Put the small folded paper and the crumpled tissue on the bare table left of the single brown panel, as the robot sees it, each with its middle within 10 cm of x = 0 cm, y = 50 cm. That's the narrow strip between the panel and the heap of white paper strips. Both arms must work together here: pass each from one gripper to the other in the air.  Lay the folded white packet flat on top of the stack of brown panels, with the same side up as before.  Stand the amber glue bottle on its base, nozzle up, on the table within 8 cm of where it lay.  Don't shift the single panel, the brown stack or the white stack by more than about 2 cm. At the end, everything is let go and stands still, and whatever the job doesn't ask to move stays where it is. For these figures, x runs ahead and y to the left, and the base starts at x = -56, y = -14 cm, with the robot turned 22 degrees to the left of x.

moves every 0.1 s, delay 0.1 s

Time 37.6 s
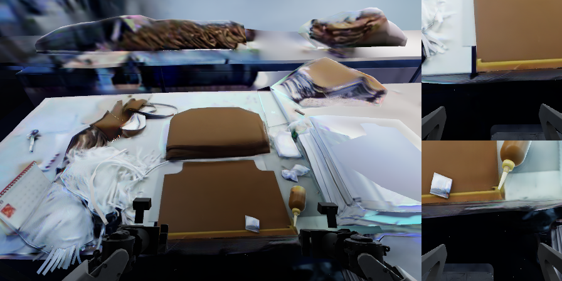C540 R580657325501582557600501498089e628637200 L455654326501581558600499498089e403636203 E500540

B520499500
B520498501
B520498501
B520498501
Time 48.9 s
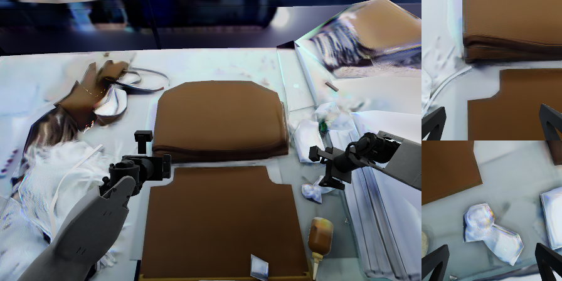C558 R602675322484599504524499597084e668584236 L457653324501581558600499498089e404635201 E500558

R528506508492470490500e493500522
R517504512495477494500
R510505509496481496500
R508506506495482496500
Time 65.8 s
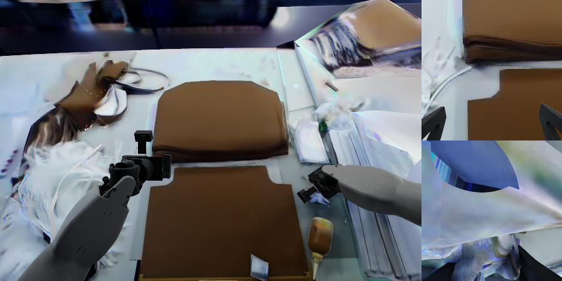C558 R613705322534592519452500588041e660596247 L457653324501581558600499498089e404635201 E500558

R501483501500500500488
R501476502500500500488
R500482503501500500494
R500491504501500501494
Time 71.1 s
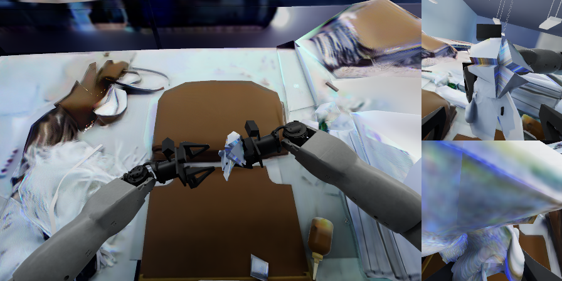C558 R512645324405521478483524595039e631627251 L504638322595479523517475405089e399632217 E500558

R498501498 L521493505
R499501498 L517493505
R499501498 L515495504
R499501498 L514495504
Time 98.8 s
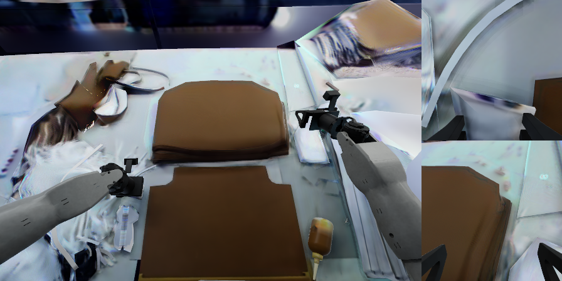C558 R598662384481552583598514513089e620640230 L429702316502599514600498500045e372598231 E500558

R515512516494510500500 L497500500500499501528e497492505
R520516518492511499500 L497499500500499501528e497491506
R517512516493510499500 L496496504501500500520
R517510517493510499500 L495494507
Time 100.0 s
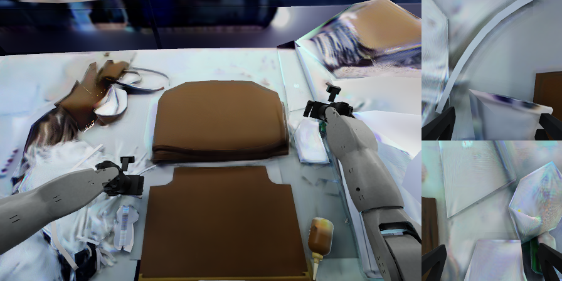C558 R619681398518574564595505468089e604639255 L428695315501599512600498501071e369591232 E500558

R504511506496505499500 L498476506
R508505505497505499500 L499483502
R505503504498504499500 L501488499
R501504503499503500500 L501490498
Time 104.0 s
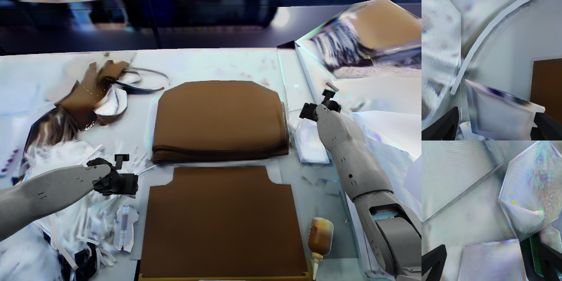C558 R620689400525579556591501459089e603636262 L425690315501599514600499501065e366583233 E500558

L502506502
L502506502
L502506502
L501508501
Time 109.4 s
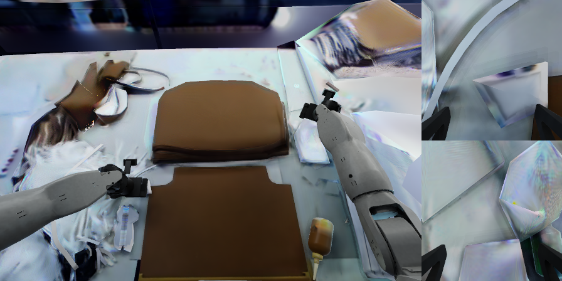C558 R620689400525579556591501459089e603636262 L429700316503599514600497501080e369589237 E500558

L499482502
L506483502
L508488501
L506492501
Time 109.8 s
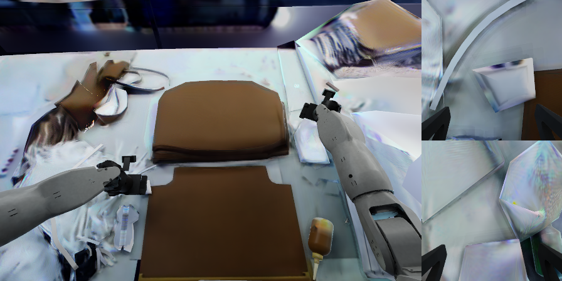C558 R620689400525579556591501459089e603636262 L431695316502599514600498501080e368587237 E500558

L504494501
L505495501
L505495502
L503496502
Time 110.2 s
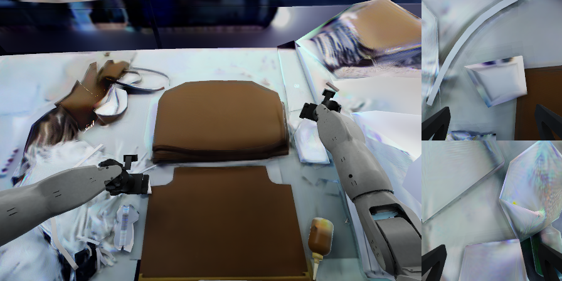C558 R620689400525579556591501459089e603636262 L432693316501599514600498501080e368587237 E500558

L501497502
L500498501
L499498502
L499498501
L499498501
L499498501
L499499501
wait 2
L501501501500497500500
L501502503500494501500
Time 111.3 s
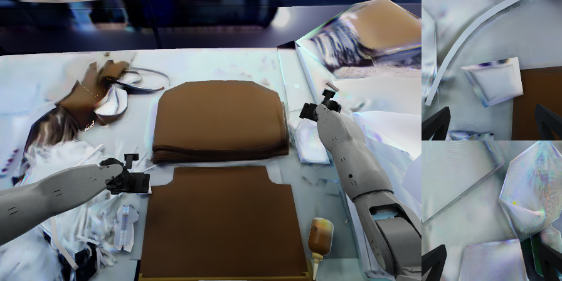C558 R620689400525579556591501459089e603636262 L433693316501599514600499502080e369588238 E500558

L503504507500490500500
L504506509500487500500
L502508509500485501500
L503509506500486501500
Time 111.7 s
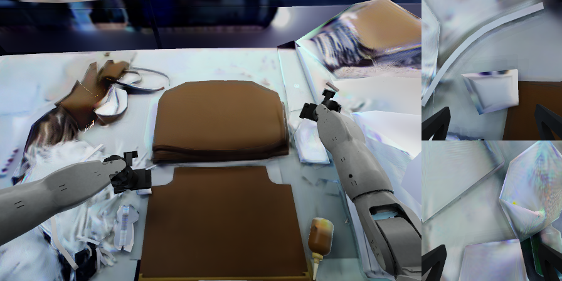C558 R620689400525579556591501459089e603636262 L433694320498599515598500519080e371591240 E500558

L504512504499491500500
L502514503499495500500
L500516502
L500518500
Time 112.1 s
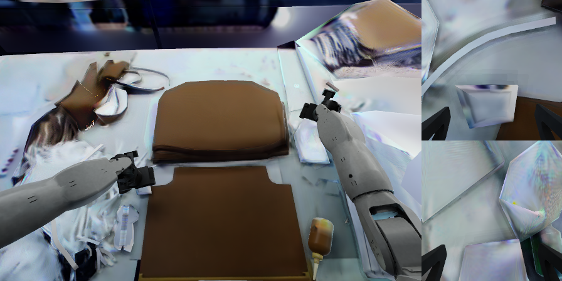C558 R620689400525579556591501459089e603636262 L434698322496599513596500528080e373595242 E500558

L500512499500500500494
L500506497500500500494e500497503
L499501498500500500488e498494503
L499498502501500500488
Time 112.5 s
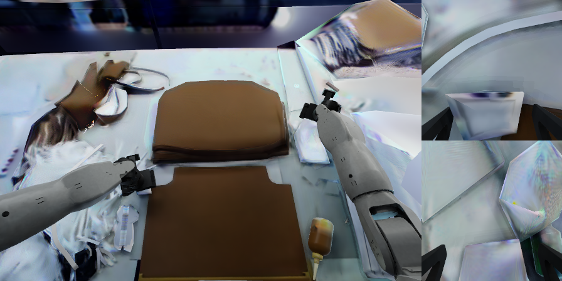C558 R620689400525579556591501459089e603636262 L435703319496599512596500527072e374596243 E500558

L497495506501499500488
L497498502501499500488
L494498494500501500489
L490497489500503500494
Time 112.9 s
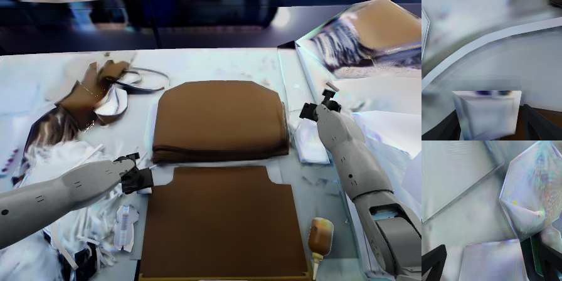C558 R620689400525579556591501459089e603636262 L434702322497599514596499528052e373595242 E500558

L485497487500505501500
L486499487500505501500
L488502487499504500500
L490504488499504500500
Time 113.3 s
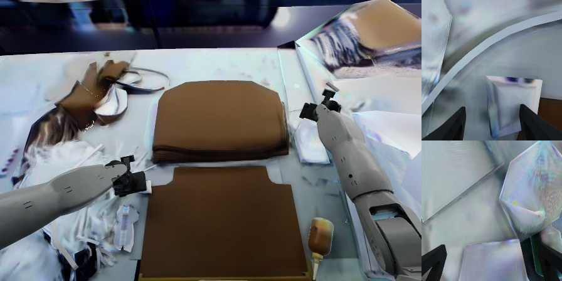C558 R620689400525579556591501459089e603636262 L429701318497599515597499523051e371592240 E500558

L494503492
L498501495
L501500498500500499522
L501500499500500499522
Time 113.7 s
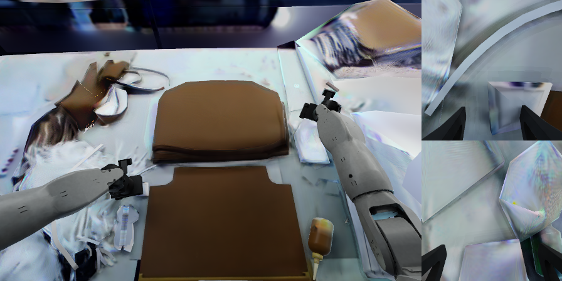C558 R620689400525579556591501459089e603636262 L427702316497599514598500521058e370590238 E500558

L500500498499500500514
hold
hold
hold
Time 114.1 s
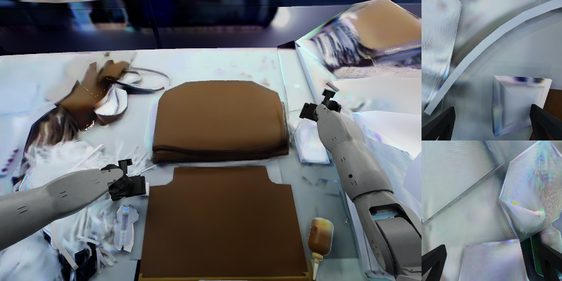C558 R620689400525579556591501459089e603636262 L427702316497599514598500520071e369590238 E500558

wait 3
L500489500
L501480500
L500465501
L497454504
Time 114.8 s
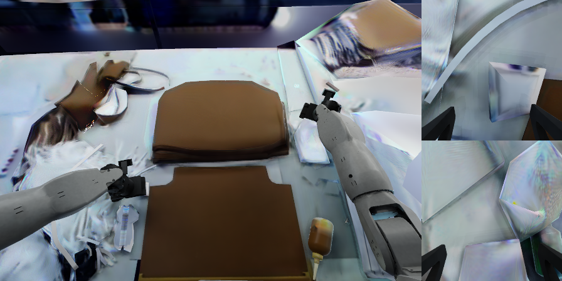C558 R620689400525579556591501459089e603636262 L428697314497599512598500520071e368587237 E500558

L497457504
L496466503
L498483501
L499493500
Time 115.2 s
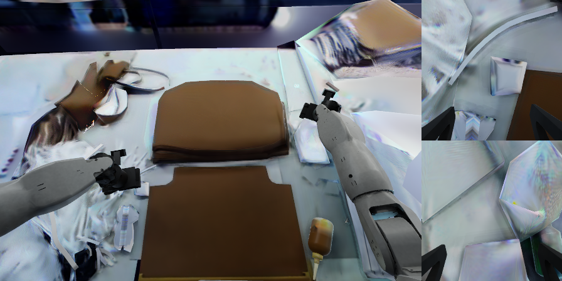C558 R620689400525579556591501459089e603636262 L428683316497599514598500520071e366582236 E500558

hold
hold
L501500501500504500509
L501501501500508500509
L501502502500513500506
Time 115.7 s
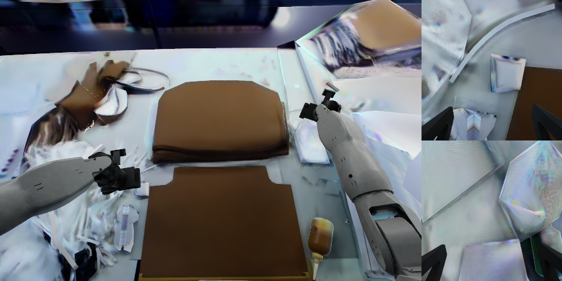C558 R620689400525579556591501459089e603636262 L428684315498599513599500515078e365581235 E500558

L502503502500517500500
L501503503500519500500
L501504504500520501500
L502504504500520501500
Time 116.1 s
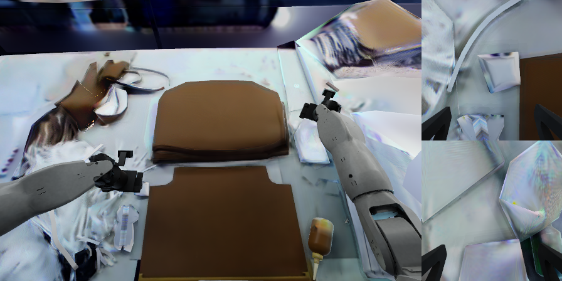C558 R620689400525579556591501459089e603636262 L429685315502599513599500488079e365581236 E500558

L503504504500520500500
L503503504500519500500
L501504504500519501500
L502504505500520501500
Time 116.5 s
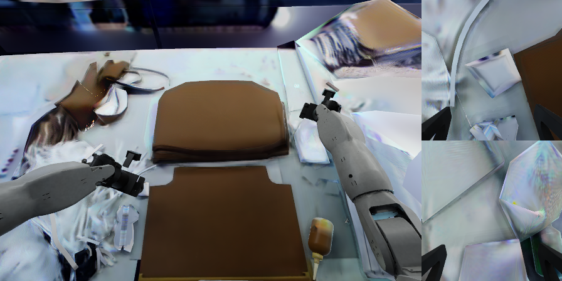C558 R620689400525579556591501459089e603636262 L430688316505599512592500461079e366581237 E500558

L502503505500520500500
L502502506500519500500e501493512
L501502506501519501500e501492513
L502500509501522500500
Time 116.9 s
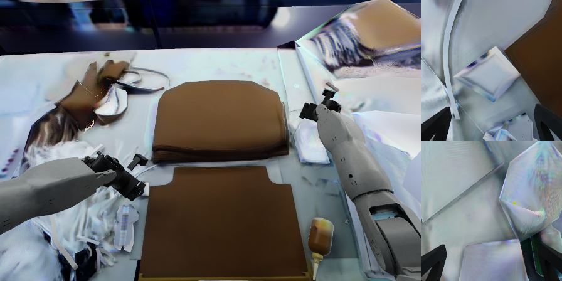C558 R620689400525579556591501459089e603636262 L431691314508599507578498437079e366581240 E500558

L503498514502522500500
L502498514502520500500
L503501509502520500500
L503502506501520500500
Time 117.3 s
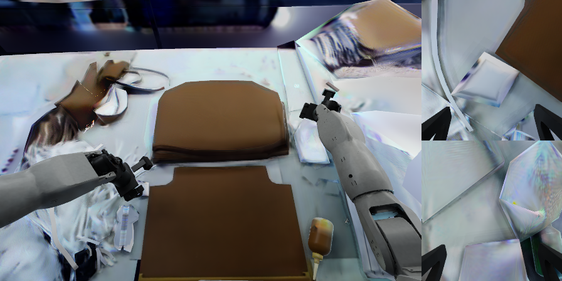C558 R620689400525579556591501459089e603636262 L431692317510599506555499417079e367579244 E500558

L503502507501520500500
L503502507501520500500e504506505
L503501508501520500500e504508502
L502504503500518500500
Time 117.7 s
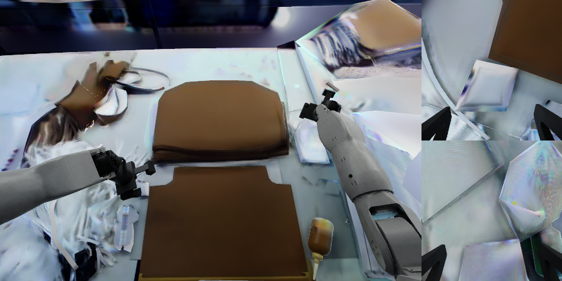C558 R620689400525579556591501459089e603636262 L432691321511599505530502404079e368579246 E500558

L501509494498515501500
L503512499499510500500
L504514507501507500500e507515503
L504511507501503500500e506515500
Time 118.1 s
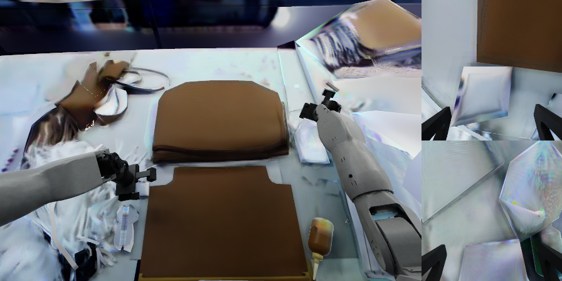C558 R620689400525579556591501459089e603636262 L432696319511599502515500401079e369582247 E500558

L503514498499503500500
L501519490498503500500
L500515496499503500500
L501508502
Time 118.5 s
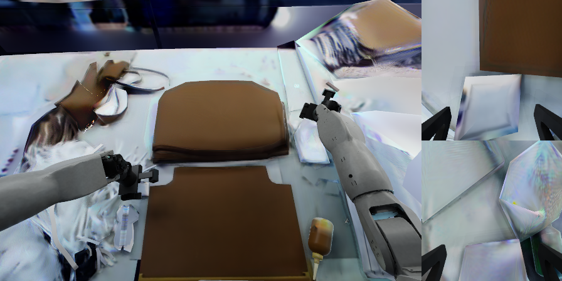C558 R620689400525579556591501459089e603636262 L432702318511599500511499401079e371586248 E500558

L502502503500501500494
L502500502500501500494
L501499501501501500488e500503497
L500499501501501500488e500502497
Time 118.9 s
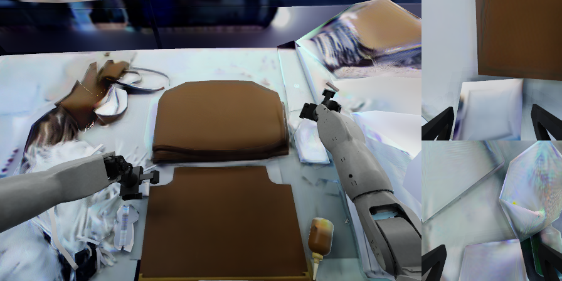C558 R620689400525579556591501459089e603636262 L433702319510599501510500401070e371587248 E500558

L500500499500500499490
L500502496
L501498501
L500498503
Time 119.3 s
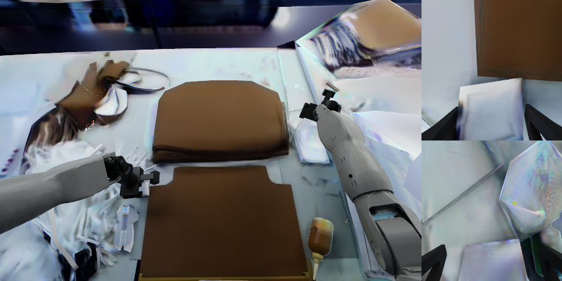C558 R620689400525579556591501459089e603636262 L433703319511599501510500400061e371587248 E500558

L500498502
L499499500500500500494
L499499499500500500494
L500499500500500500488
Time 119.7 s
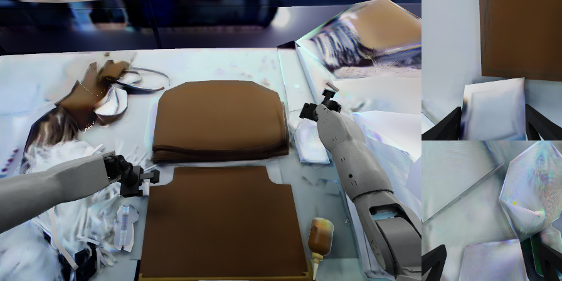C558 R620689400525579556591501459089e603636262 L433702319511599501510500400057e371587248 E500558

L500499500500500500489
L500499500500500500493
hold
hold
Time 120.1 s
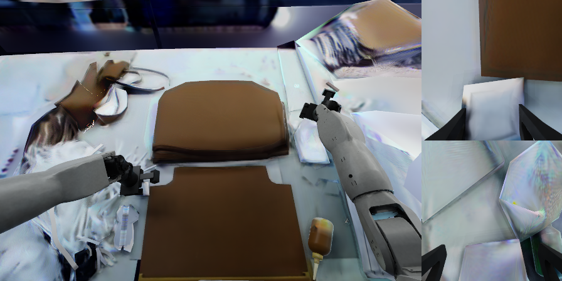C558 R620689400525579556591501459089e603636262 L433702319511599501510500400047e371587247 E500558

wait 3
L500499500
hold
L500496500
L500493501
L499491501
L499490500
L500492501
L499495502
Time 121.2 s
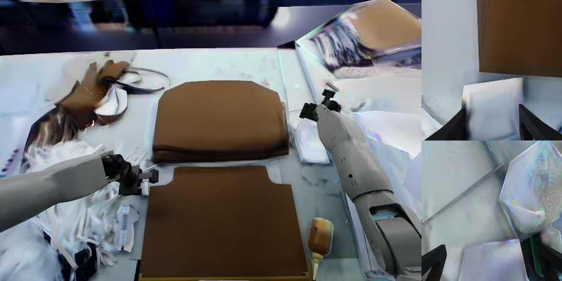C558 R620689400525579556591501459089e603636262 L433700319511599501510500400047e371586247 E500558

L499498501
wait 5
L495499495
L490500490
L485502487
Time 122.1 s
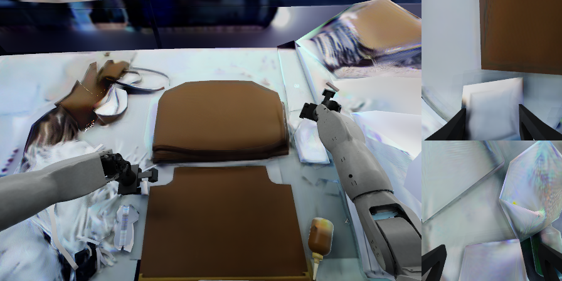C558 R620689400525579556591501459089e603636262 L432699319511599501510500401047e370585246 E500558

L483504486
L490508488
L495510493
L499508498
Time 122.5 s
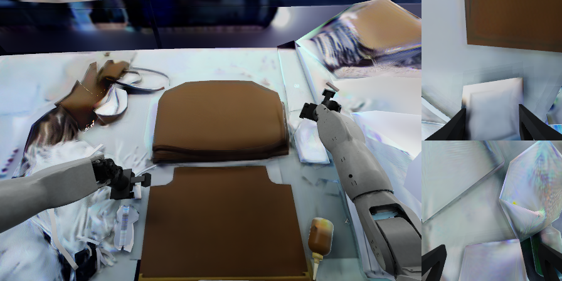C558 R620689400525579556591501459089e603636262 L426701314511599501511500401047e368583243 E500558

L502504499
L502501500500501500514
L502501501500501500514
L502501502500500500521
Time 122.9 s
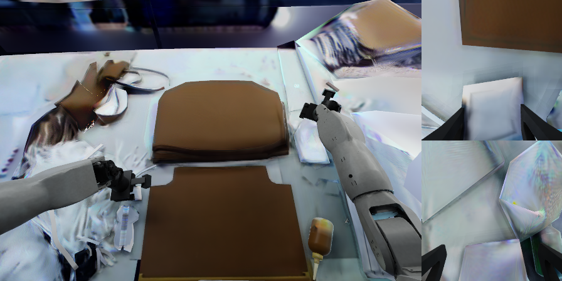C558 R620689400525579556591501459089e603636262 L426702314510599501510500401058e368584243 E500558

L503501503500500500514
L502500502500500500508
L501500502
L500490501
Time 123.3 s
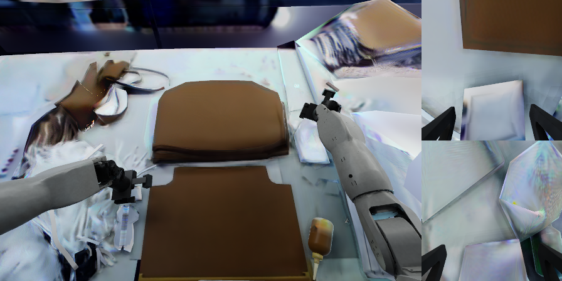C558 R620689400525579556591501459089e603636262 L427702315511599501510500400070e368584243 E500558

L500480500
L499464501
L498453502
L497457504e491484487
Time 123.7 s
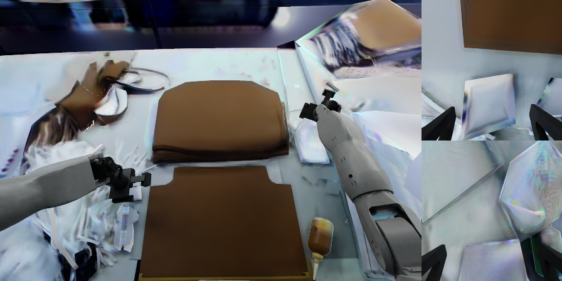C558 R620689400525579556591501459089e603636262 L428692314511599500510499400070e367580241 E500558

L496466504e494488489
L498486497
L499500490
L499501497
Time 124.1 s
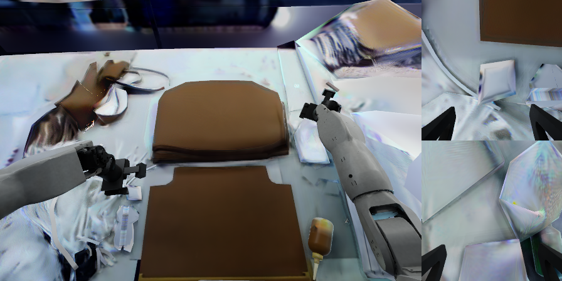C558 R620689400525579556591501459089e603636262 L427683316510599502510501400070e365576238 E500558

hold
hold
R501504499497500501500
R500507498494500502500
R499510498492499503500
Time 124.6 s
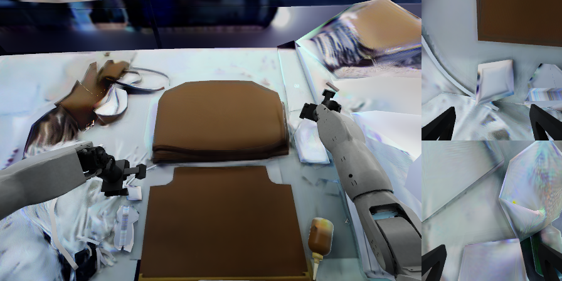C558 R621691399524581553591500459089e603636263 L427683316510599502510501400070e365576238 E500558

R498507500493499503500
R498506500495499503500e507491510
R496506500495499503500e508491509
R498504500496499502500
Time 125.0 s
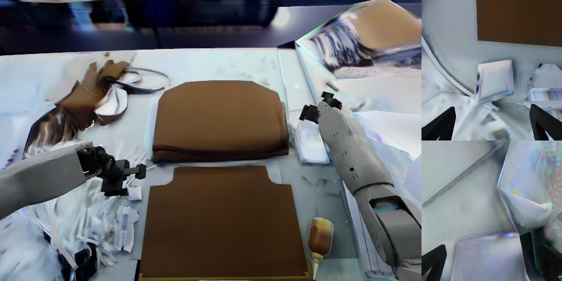C558 R617696398519587546592501461089e603633266 L427683316510599502510501400070e365576238 E500558

R506501500496500501500
R504502500496499501500
R501503500496499502500
Re507493505
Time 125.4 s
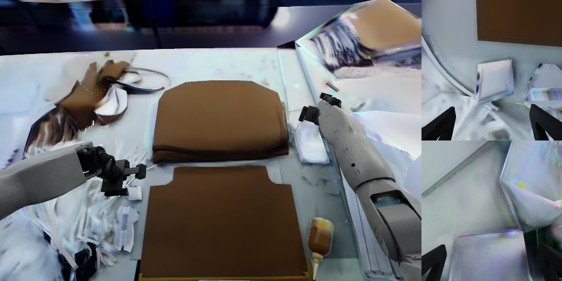C558 R620697398518589542592500461089e604631268 L427683316510599502510501400070e365576238 E500558

Re507494503
R502497501
R504496502
R502497502
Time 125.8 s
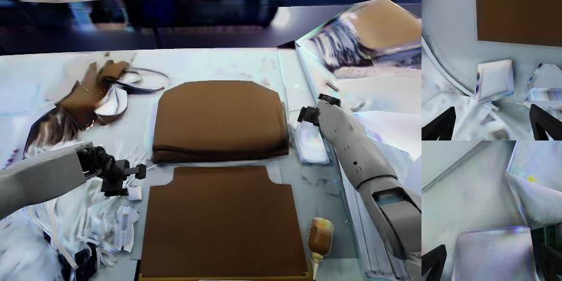C558 R619698398516590541592501461089e606630269 L427683316510599502510500400070e365576238 E500558

R499499501
hold
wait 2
R500502500
R500505500
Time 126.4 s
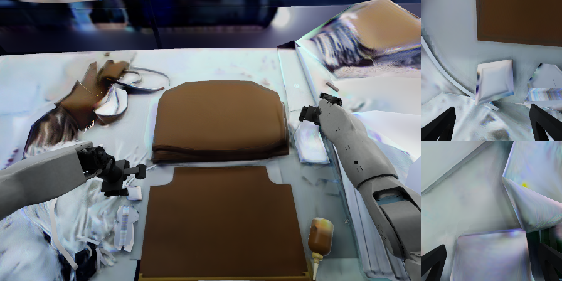C558 R619698398517590541592501461089e606630269 L427683316510599502510500400070e365576238 E500558

R500504500
R499505500
R499505500e507494503
R498504500e509493503
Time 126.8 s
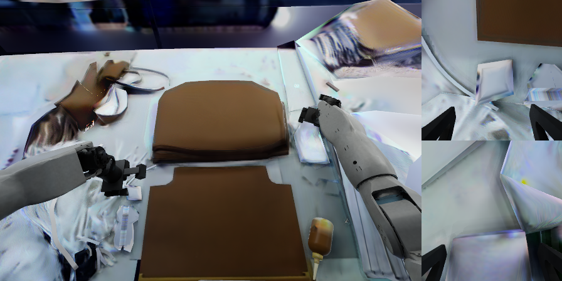C558 R619700398517590541592500461089e606630270 L427683316510599502510500400070e365576238 E500558

R501502501
R504502502
R500504502
R498506501
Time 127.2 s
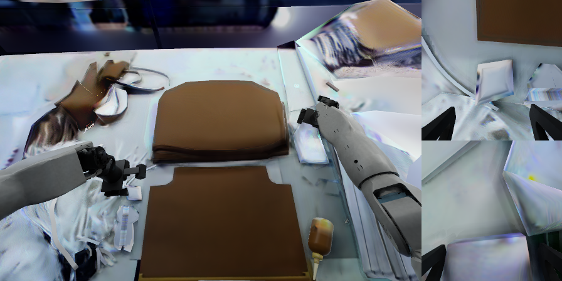C558 R620702398517590541592501461089e608628270 L427683316510599502510500400070e365576238 E500558

R497507500
R498507500e504494504
R497508500e504494504
R499506500
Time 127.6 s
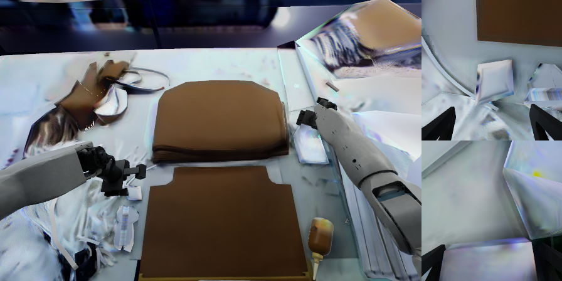C558 R620703399518589541592500460089e608628271 L427683316510599502510500400070e365576238 E500558

R500500500500500500500 B500500500
R500500500500500500500
R499497501
R498500500
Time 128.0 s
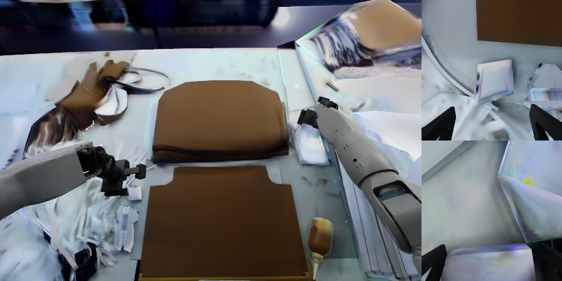C558 R620704399518589542592500460089e608628271 L427683316510599502510500400070e365576238 E500558

R498500500
R498500500
R498500500
R497499498499499501500
R496499496498499501500
R498499497498499500494
R498499499500499500494
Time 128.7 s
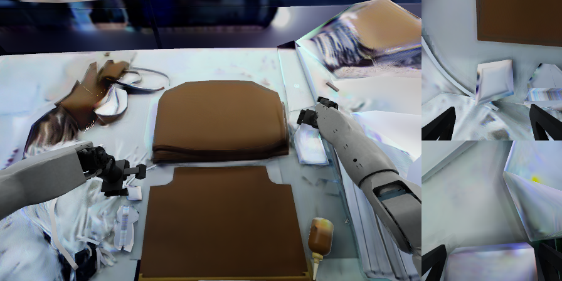C558 R620703399517590541592500461088e608628271 L427683316510599502510500400070e365576238 E500558

R499499500500500500489
R500499499500500500493
R500500499500500500495
hold
